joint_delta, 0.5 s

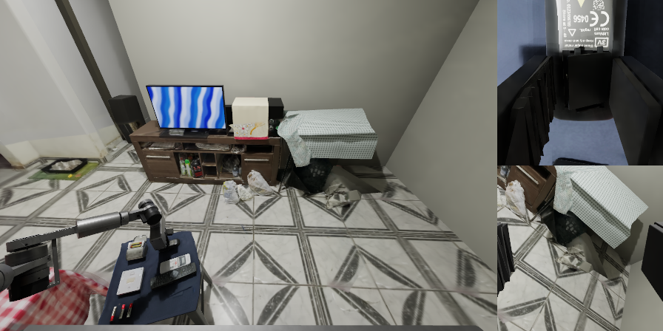R joints 156 12 -52 -108 107 128 8, 350 -515 763, 88 1 -47, 31 -77 57, 72. L joints 52 69 -40 -61 -49 66 23, 536 421 27, 6 7 -100, -93 -37 -8, 30. Base. Camera 80 1 822, 81 1 -58, 0 -100 -1

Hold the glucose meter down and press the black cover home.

L499484493465497526492506 B500500500
